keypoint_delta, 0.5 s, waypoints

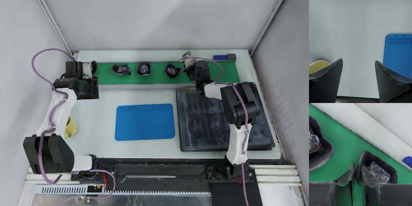R 179 856 714, -26 34 91, 83 -41 39, 7. L -311 776 493, -2 84 55, 100 0 4, 56. Camera 950, -2 86 50, 100 2 0

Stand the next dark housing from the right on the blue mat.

R500480498506493504494499498 L501500500503500501494499499
